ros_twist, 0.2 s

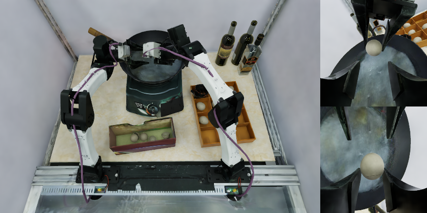R 495 1 271, 46 66 -59, 80 -2 60, 40. L 484 68 285, 6 -100 2, -88 -6 -47, 58. Camera -154 -25 959, 48 3 -88, 0 -100 -4

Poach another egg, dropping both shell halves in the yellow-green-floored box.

right_twist: {linear: {x: 0.000, y: 0.000, z: 0.002}, angular: {x: 0.00, y: 0.00, z: 0.00}}
right_gripper: {position: 0.029}
left_twist: {linear: {x: -0.006, y: -0.059, z: 0.008}, angular: {x: 0.00, y: 0.00, z: 0.00}}
left_gripper: {position: 0.058}
